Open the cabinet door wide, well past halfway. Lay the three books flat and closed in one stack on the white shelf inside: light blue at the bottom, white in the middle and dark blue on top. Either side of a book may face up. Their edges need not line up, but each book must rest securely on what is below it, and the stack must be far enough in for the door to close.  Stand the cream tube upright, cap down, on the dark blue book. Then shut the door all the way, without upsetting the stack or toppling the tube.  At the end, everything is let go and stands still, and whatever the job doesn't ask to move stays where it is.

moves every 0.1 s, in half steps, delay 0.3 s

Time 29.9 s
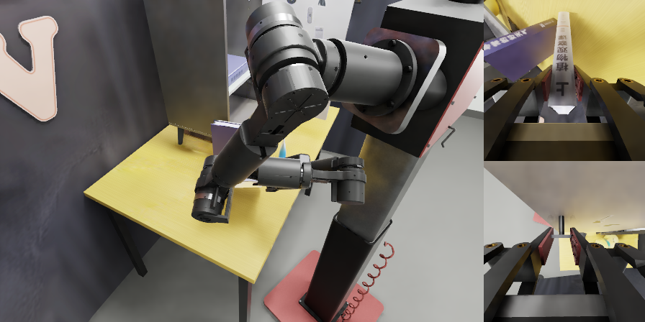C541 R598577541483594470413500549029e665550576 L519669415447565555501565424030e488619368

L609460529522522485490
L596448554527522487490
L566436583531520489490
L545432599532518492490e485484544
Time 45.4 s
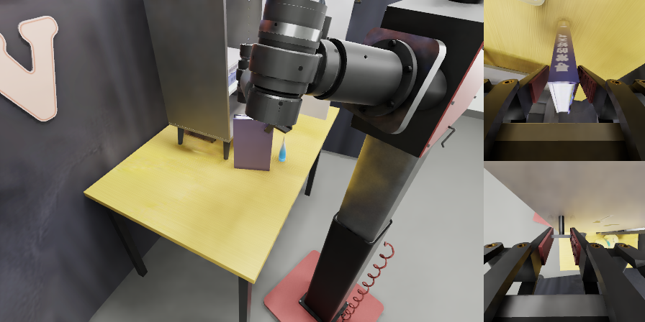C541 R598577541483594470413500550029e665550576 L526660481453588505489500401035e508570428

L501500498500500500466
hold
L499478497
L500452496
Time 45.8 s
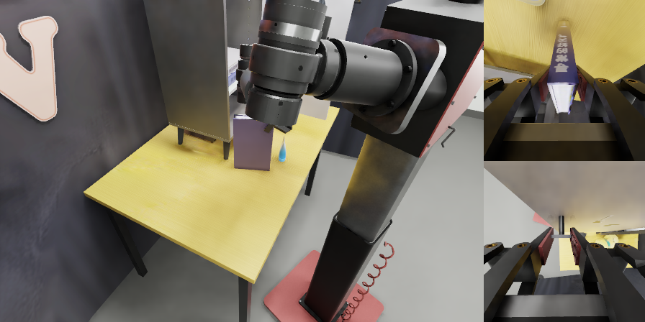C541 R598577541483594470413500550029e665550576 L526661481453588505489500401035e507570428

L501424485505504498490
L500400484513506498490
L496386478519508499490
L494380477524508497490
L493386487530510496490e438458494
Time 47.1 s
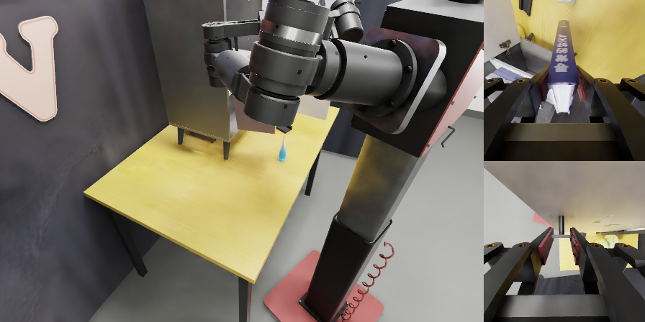C541 R598577541483594470413500550029e665550576 L526620475460583539480534408035e486557426

L504494514513502498490
L507492524522504496490
L514496537532506492490
L518502546539508491490
L521506550543510491490e478548477
L522512548543510491490e480558473
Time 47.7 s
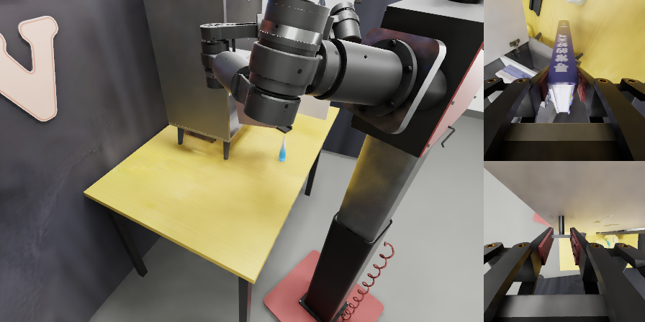C541 R598577541483594470413500550029e665550576 L528619481463577552479548414035e483560424

L525512538543508491490
L524510531542508493490
L521500520543510491490
L518494509545510492490e484560462
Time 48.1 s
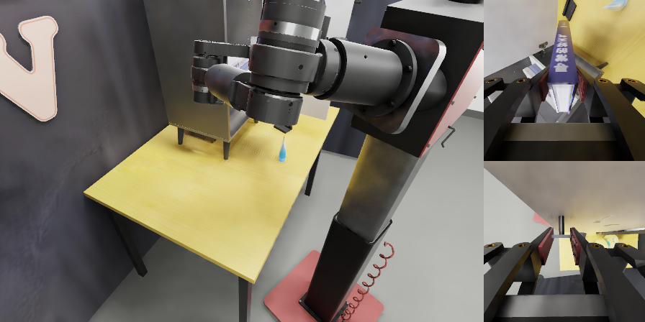C541 R598577541483594470413500550029e665550576 L533620491472559576479573435035e479568419

L504480500544510494490e474558455
L493472492541508490490
L470450500542508489490
L456432510542510489490
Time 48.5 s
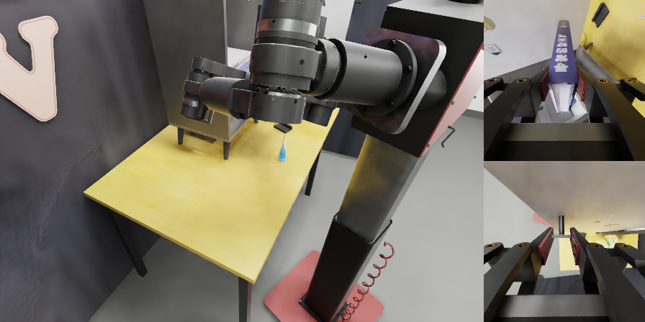C541 R598577541483594470413500550029e665550576 L537618494481533593481591464035e474576413

L430430528533506490490e423484440
L414438542524500490490e423478436
L399458553515492490490
L396472558509490491490
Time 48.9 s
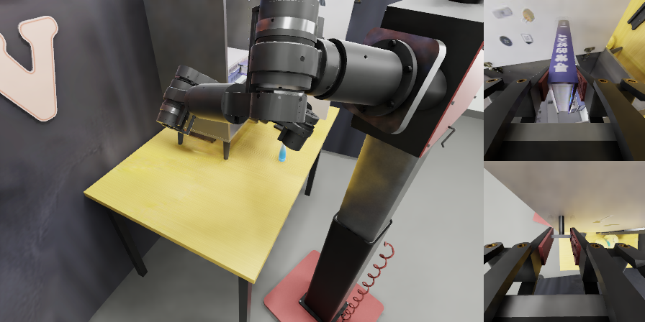C541 R598577541483594470413500550029e665550576 L530607496489508599489599491035e464577404

L399488561505490491490
L400498564503488495490e475490471
L415510557502492496490e483500473
L430516546
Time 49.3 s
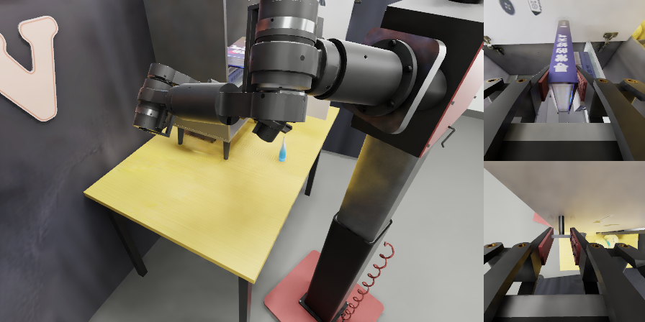C541 R598577541483594470413500550029e665550576 L510601508484502599498600498035e454572396

L455526528
L474530515
L490532506
L496528503
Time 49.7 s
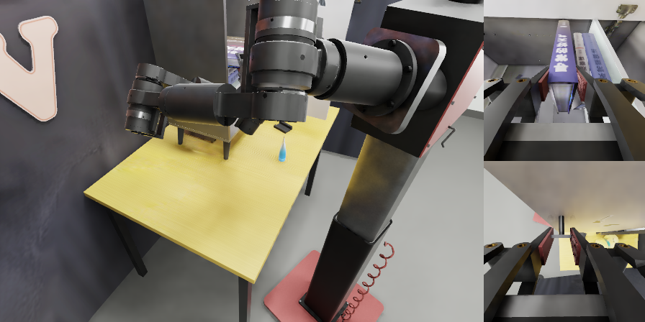C541 R598577541483594470413500550029e665550576 L495605517480501598501600499035e450571392

L500516500502498501540
L500508500500498500540
L503504499500500500540
L505502498500500500531
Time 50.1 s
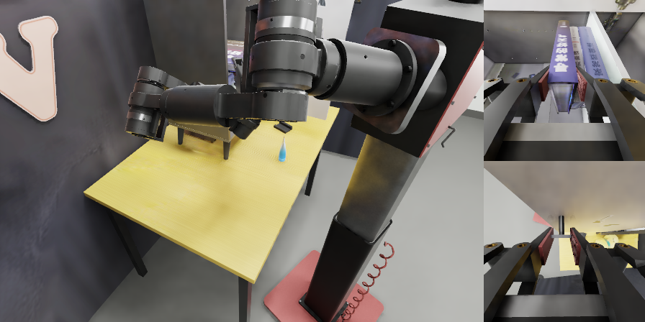C541 R598577541483594470413500550029e665550576 L494610518480500598500600500036e451572392

L506502497498500499515
L510504494498500499508
L527504487500492500500e527534512
L546504482500482500500e555556532
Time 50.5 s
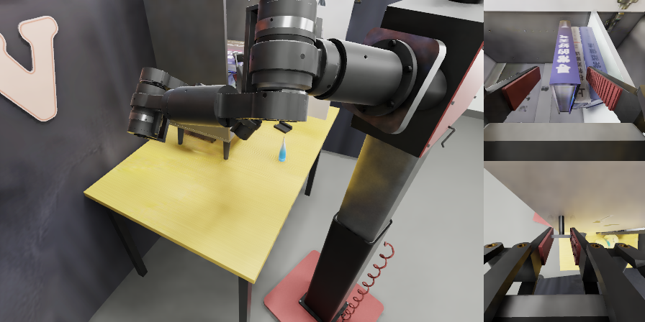C541 R598577541483594470413500550029e665550576 L495609518479499598499600501083e453574393

L558492497499476497500
L559478518499472497500
L547462543500472496500
L537454558500474496500
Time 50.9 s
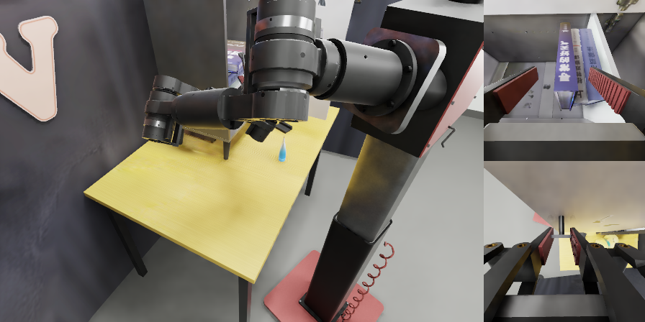C541 R598577541483594470413500550029e665550576 L501609516468499595498600500084e462580399

L507458554501480498500
L489468542501488498500
L466486525501494498500
L454496514
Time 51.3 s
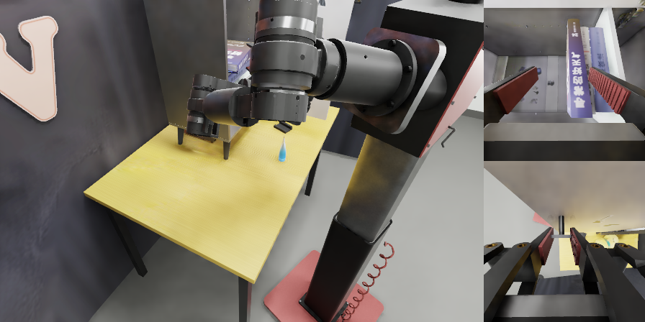C541 R598577541483594470413500550029e665550576 L508600525452499587499600500084e478583411

L446502507
L444502506
L449504507
L451504507
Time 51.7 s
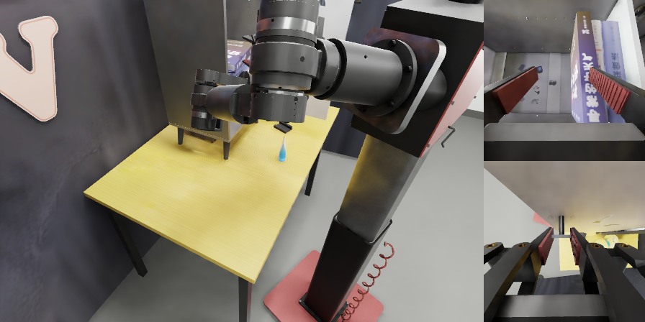C541 R598577541483594470413500550029e665550576 L500597529450499586500600501084e478581412

L469502504
L487504500
L498504499
hold
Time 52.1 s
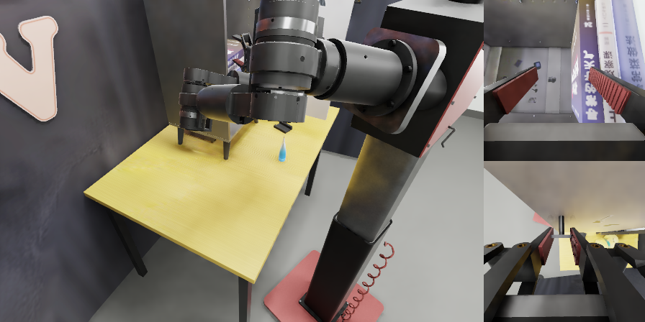C541 R598577541483594470413500550029e665550576 L491597531449499586500600501084e472579410

L500504500
L498504499
L522508480497500496500
L543510462498498492500
L560538448497500476500
L565564442498502462500
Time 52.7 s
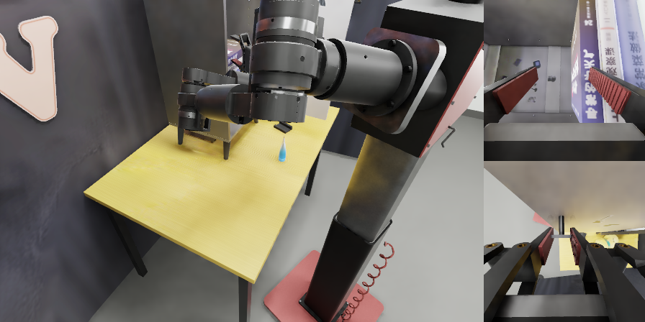C541 R598577541483594470413500550029e665550576 L491598529448500586500600500084e473581409

L564586439495502454500
L563596441495502450500
L561600442495500450500
L559602441495500450500
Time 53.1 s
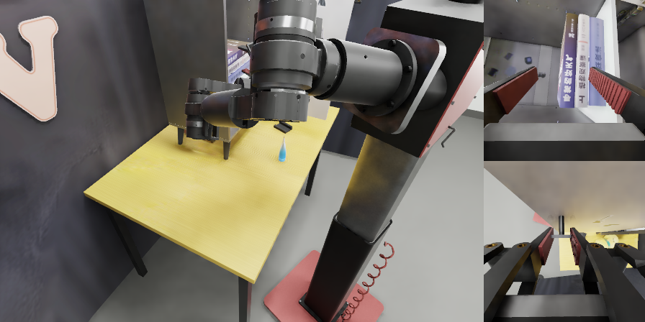C541 R598577541483594470413500550029e665550576 L503609518450513586524597499084e476588406

L559602441495502450500
L559602441493500449500
L559602441493500451500
L558600443493500451500
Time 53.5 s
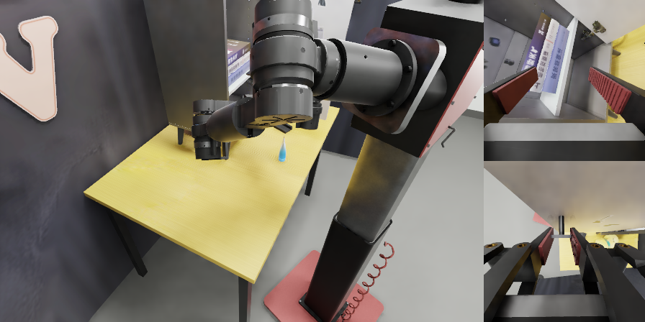C541 R598577541483594470413500550029e665550576 L515630506460533585558582496084e478598398

L559600441493500449500
L556600442494498452500
L556600442493498453500
L558600443492498452500
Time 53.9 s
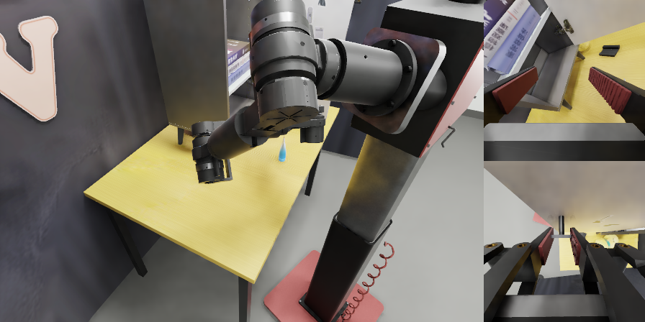C541 R598577541483594470413500550029e665550576 L528650495475549584584554494084e478607385

L554606450491498454500
L553608456492498455500
L541608474494498465500e510520448
L531608489495498475500e521518466
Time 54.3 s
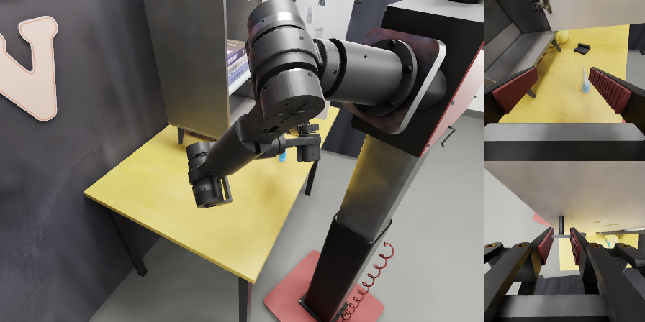C541 R598577541483594470413500550029e665550576 L541671484493559581598520494084e477612372

L515586506496498486500
L508566518
L503532515
L502508505
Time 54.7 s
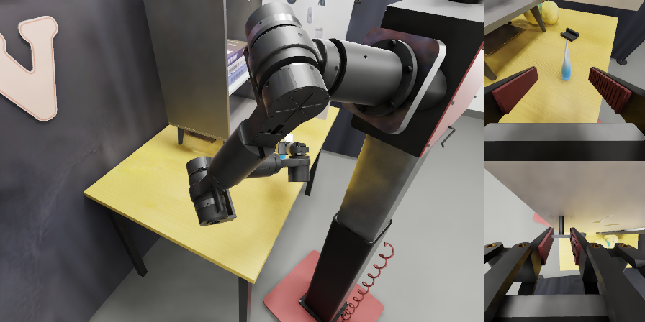C541 R598577541483594470413500550029e665550576 L547692481503562578600500495084e479615365

hold
hold
hold
L505518521500502500494
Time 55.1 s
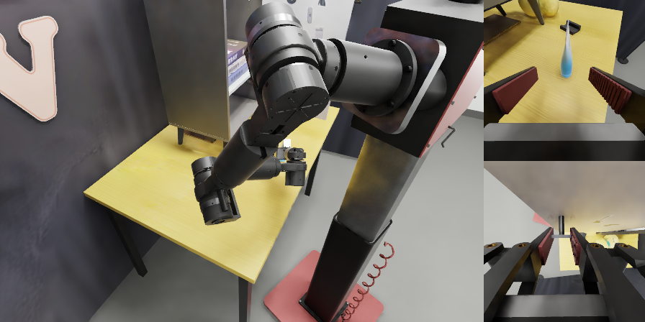C541 R598577541483594470413500550029e665550576 L546695483503562578600501496084e482616367

L508536540502502501494
L507544554502500501494
L510546558501502503491
L509540555501502503489
L508536548502500501489
L505522528500500500489
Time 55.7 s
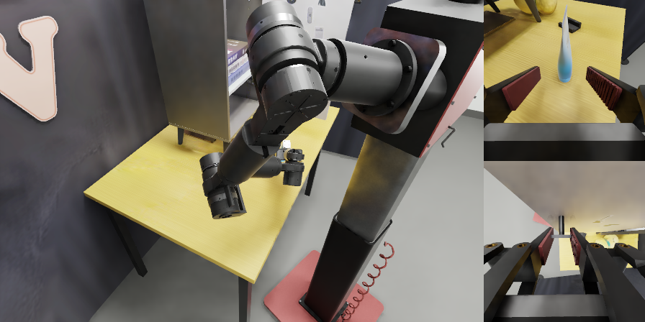C541 R598577541483594470413500550029e665550576 L548704493504562579600501495076e487617372

L504510514499502502489
L500502504500500500489
L499500502500500500489
L500500500500500500489
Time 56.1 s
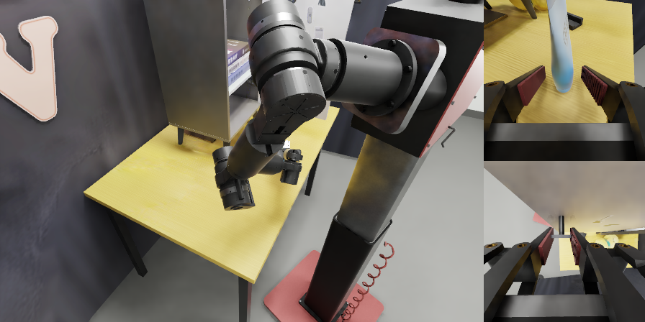C541 R598577541483594470413500550029e665550576 L549709500504561579600501494057e492617377

L500500500500500500489
L500500500500500500489
L500500500500500500489
L500500500500500500489
